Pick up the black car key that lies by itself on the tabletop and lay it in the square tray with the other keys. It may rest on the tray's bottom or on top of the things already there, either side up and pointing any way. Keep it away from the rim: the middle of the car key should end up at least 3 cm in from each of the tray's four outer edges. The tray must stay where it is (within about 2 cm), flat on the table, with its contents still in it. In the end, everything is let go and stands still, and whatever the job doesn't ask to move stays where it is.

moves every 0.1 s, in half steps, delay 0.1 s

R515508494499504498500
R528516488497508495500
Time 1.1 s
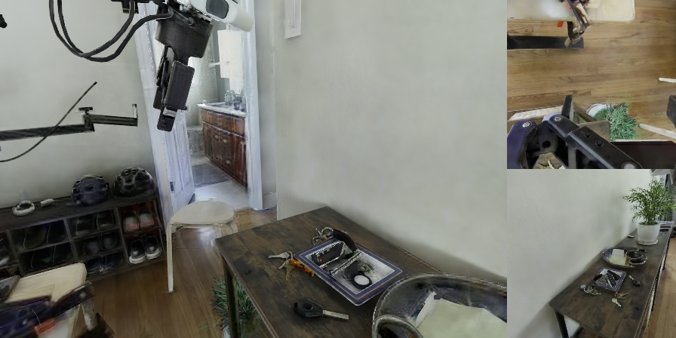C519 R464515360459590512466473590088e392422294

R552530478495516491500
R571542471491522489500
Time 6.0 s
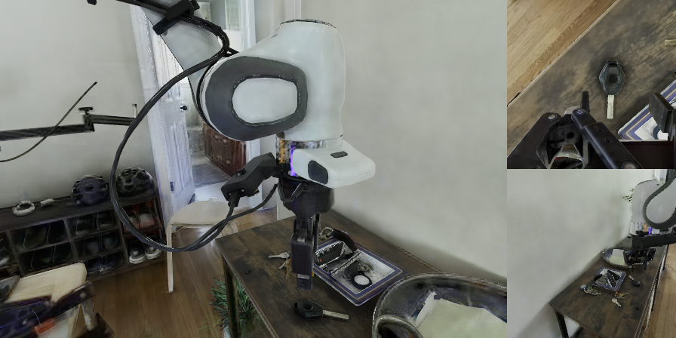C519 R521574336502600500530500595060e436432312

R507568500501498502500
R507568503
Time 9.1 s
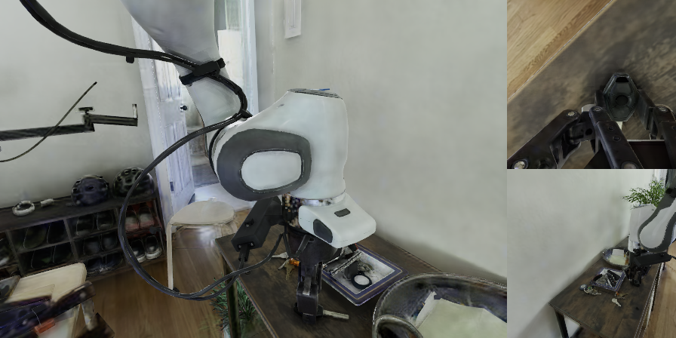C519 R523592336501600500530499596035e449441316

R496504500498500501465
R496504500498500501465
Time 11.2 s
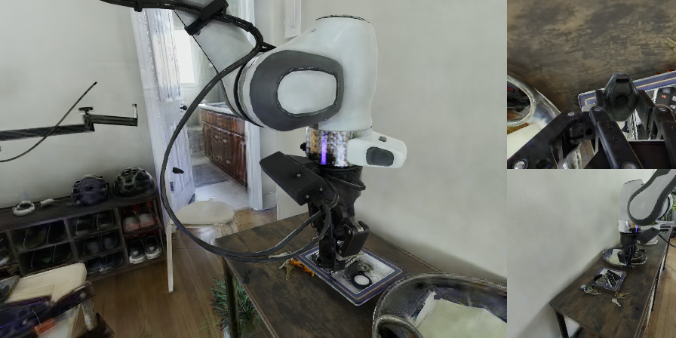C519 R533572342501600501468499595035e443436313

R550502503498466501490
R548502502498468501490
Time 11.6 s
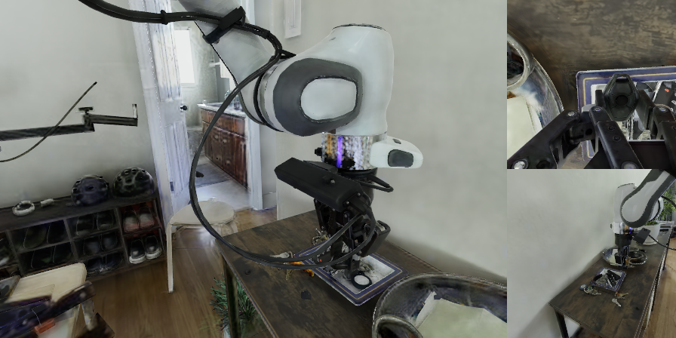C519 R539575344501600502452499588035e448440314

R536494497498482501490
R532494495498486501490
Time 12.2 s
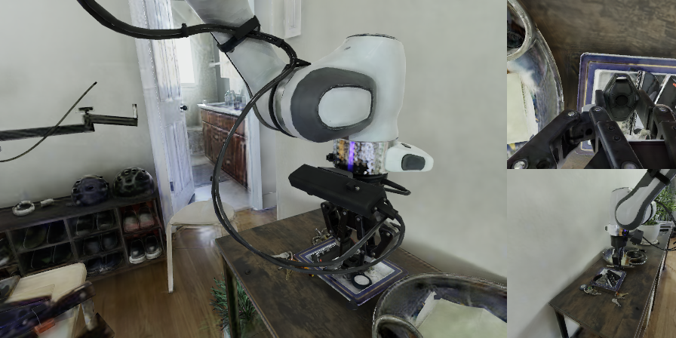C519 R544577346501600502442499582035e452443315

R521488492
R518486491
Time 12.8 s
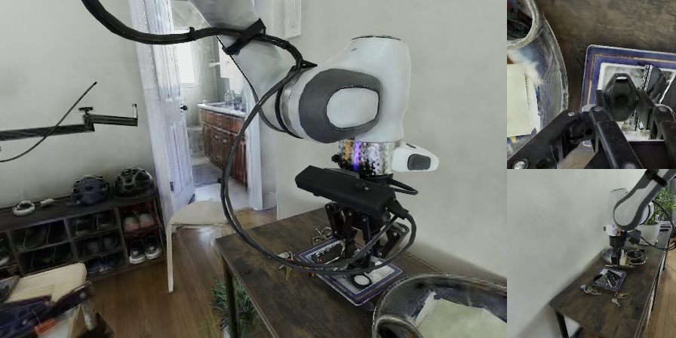C519 R546577345501600501440500580035e454444314

R501492497
R497496499
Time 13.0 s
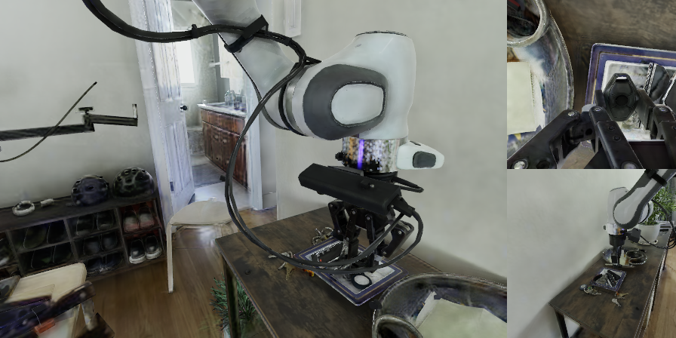C519 R547576345501600501440500580035e454444314

R497498502
R496498500
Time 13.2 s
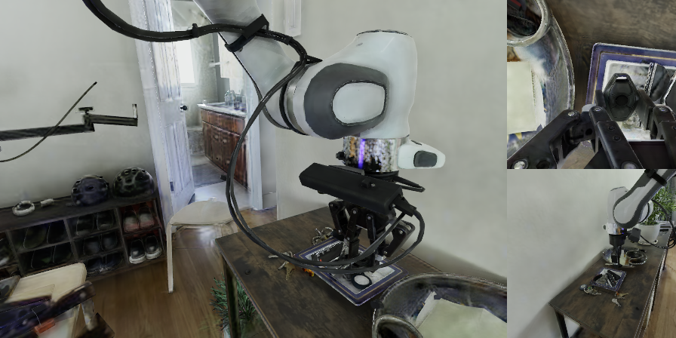C519 R547576345501600501440500580035e454444314

hold
hold
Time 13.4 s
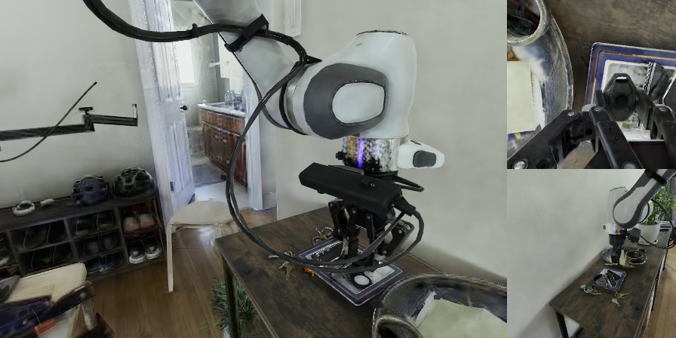C519 R547576345501600501440500580035e454444314

hold
hold
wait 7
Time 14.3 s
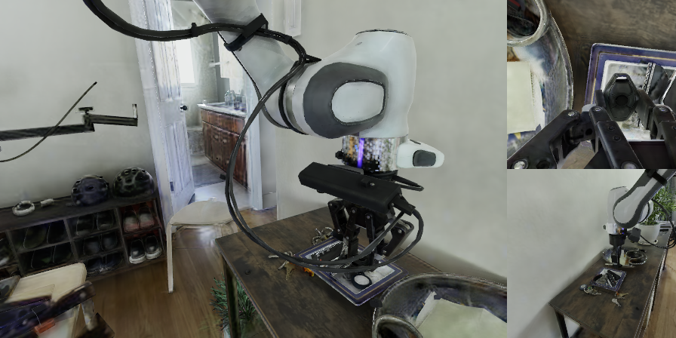C519 R547576345501600501440500580035e453444314

hold
hold
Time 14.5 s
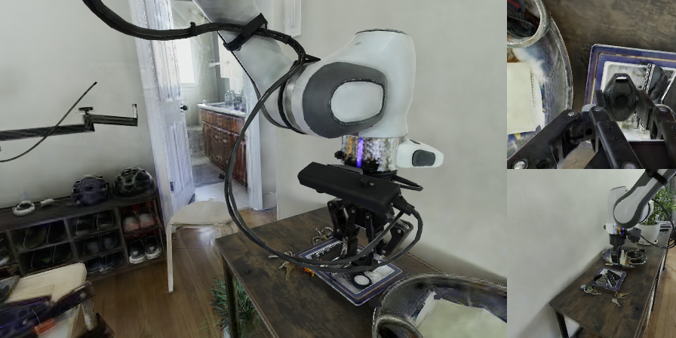C519 R546576345501600501440500580035e453444314

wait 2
R502508499
R500514500
R500516500
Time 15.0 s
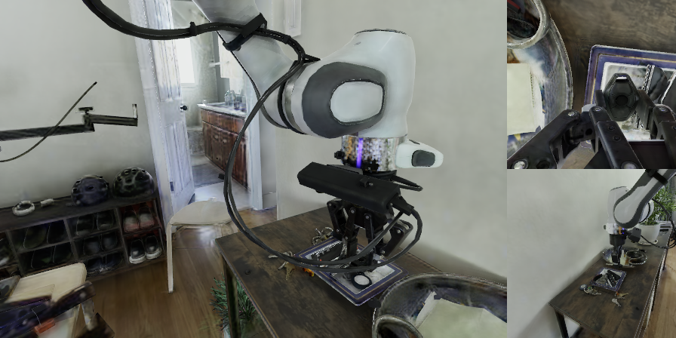C519 R546576344501600500440500580035e453444314

R503520501
R505524501
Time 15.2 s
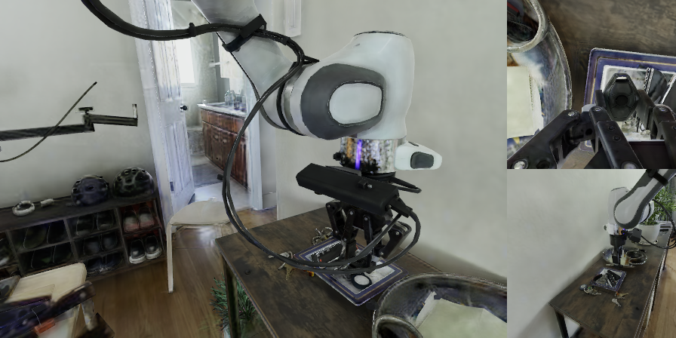C519 R545576344500600500440500580035e453444314

R508526502
R512528504
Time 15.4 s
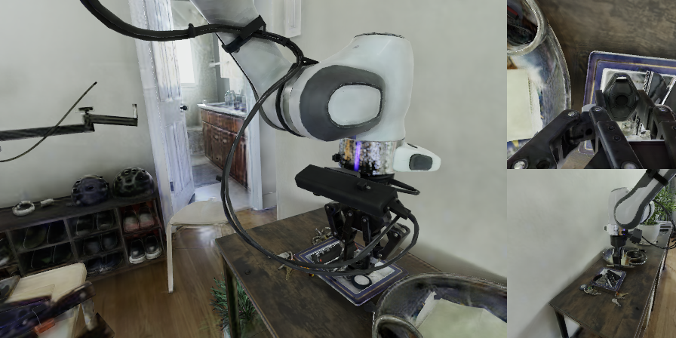C519 R545577344500600500440500580035e453444314

R515532505
R516532507
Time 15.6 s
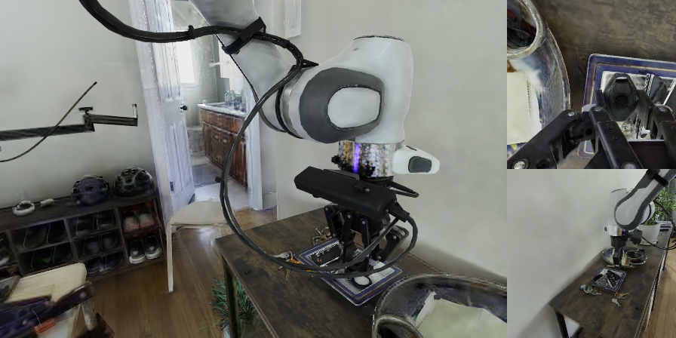C519 R544578344499600500440499580035e454444314

R517534506
R517536506
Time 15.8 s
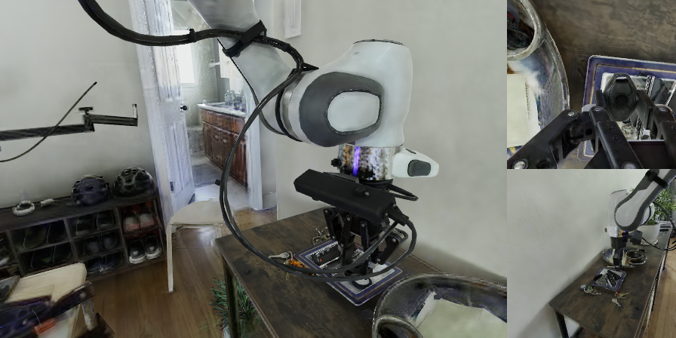C519 R544579344499600500440499580035e454445314

R517534506
R517534506
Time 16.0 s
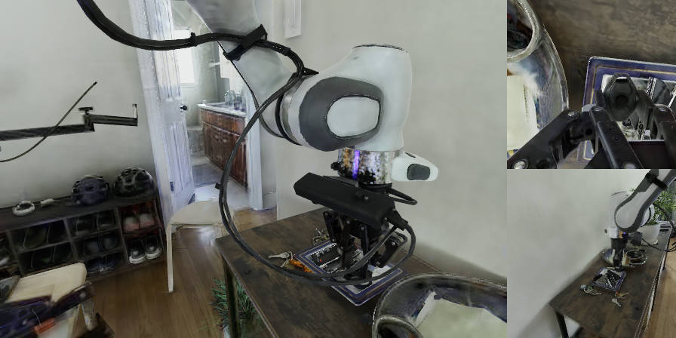C519 R544581344499600500440499580035e455445314

R518534508
R518532508
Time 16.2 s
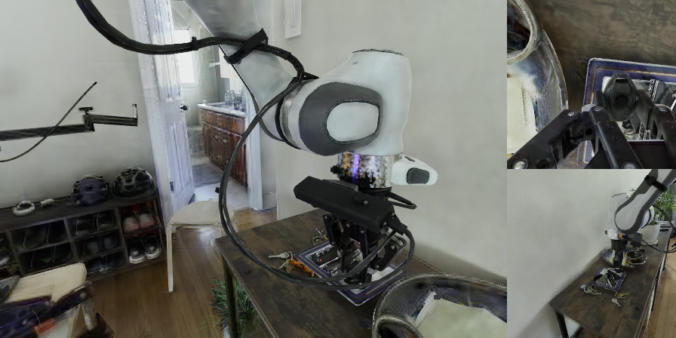C519 R544582344499600500440499580035e455446314

R518530508
R520530507
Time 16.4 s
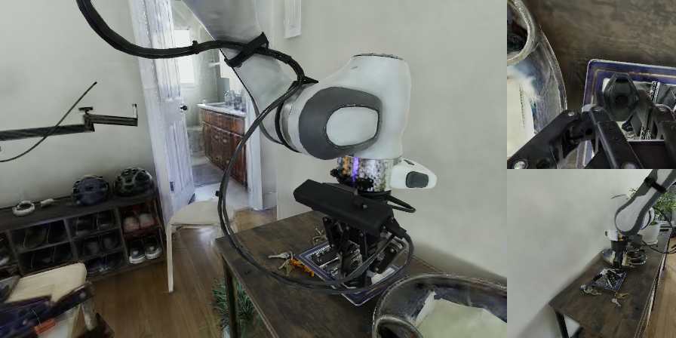C519 R544583344499600500440499580035e456446314

R520528507
R520528507
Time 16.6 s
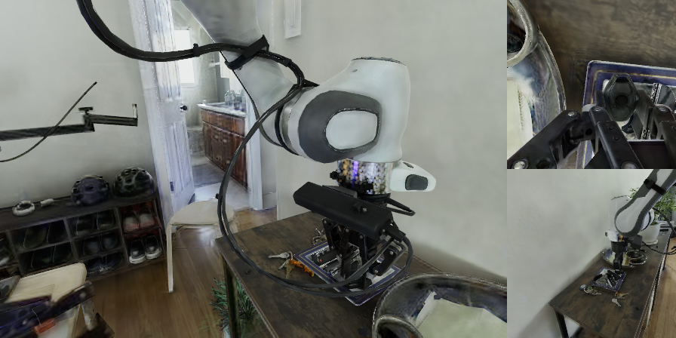C519 R544584344499600500440499580035e456447314

R520526507
R520524507
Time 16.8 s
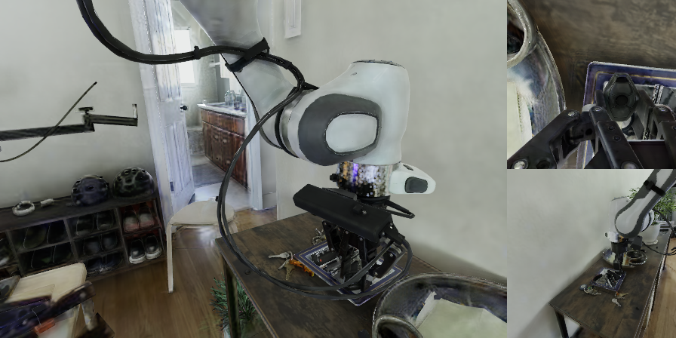C519 R544585344499600500440499580035e457447315

R521522508
R521520508
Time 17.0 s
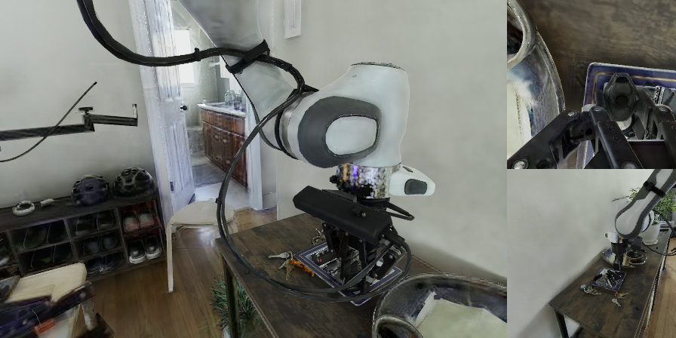C519 R544586344499600500440499580035e457448315

R521518508
R521516508
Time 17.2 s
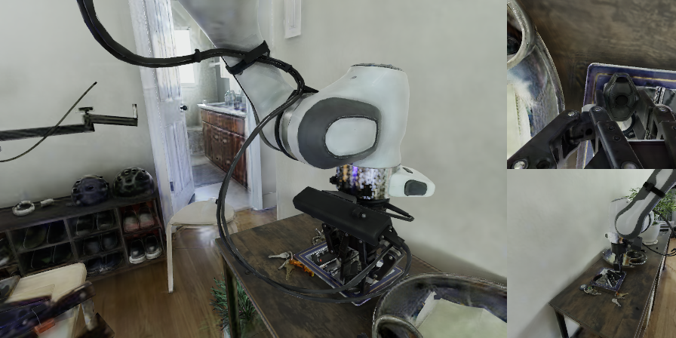C519 R544586344499600500440499580035e457448315

R521516508
R518516508
